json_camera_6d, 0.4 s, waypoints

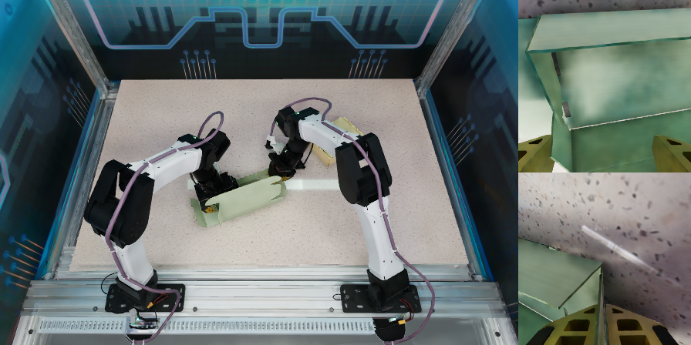R 49 24 1060, -40 68 62, 82 -4 57, 1. L -98 88 988, 28 62 74, 91 -42 0, 63. Camera 946, 0 -50 -86
{"right": {"position": [0.049, 0.024, 1.060], "rotation": [-0.413, -0.731, 0.543, 0.820, -0.039, 0.571], "gripper": 0.001}, "left": {"position": [-0.098, 0.088, 0.988], "rotation": [-0.313, -0.665, 0.678, 0.906, -0.423, 0.003], "gripper": 0.063}}

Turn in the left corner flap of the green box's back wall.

{"right": {"position": [0.049, 0.024, 1.061], "rotation": [-0.413, -0.731, 0.543, 0.820, -0.040, 0.571], "gripper": 0.000}, "left": {"position": [-0.095, 0.088, 0.988], "rotation": [-0.323, -0.661, 0.677, 0.903, -0.429, 0.012], "gripper": 0.064}}
